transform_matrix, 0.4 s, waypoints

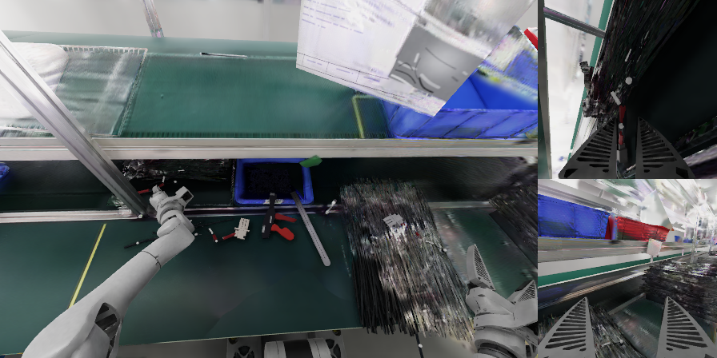R 254 -500 293, 70 -70 -14, -71 -70 0, 119. L 666 542 59, 73 50 -46, -27 -41 -87, 31. Camera 160 149 830, 58 -8 -81, -6 -100 6
right matrix: 0.103 -0.711 0.695 0.254 -0.100 -0.703 -0.704 -0.500 0.990 0.003 -0.144 0.293; gripper: 0.119
left matrix: 0.624 -0.266 0.735 0.666 -0.762 -0.412 0.499 0.542 0.170 -0.872 -0.460 0.059; gripper: 0.031

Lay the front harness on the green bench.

right matrix: 0.104 -0.712 0.695 0.254 -0.101 -0.702 -0.705 -0.499 0.989 0.003 -0.145 0.293
left matrix: 0.623 -0.261 0.737 0.688 -0.762 -0.415 0.497 0.553 0.177 -0.872 -0.457 0.051; gripper: 0.028
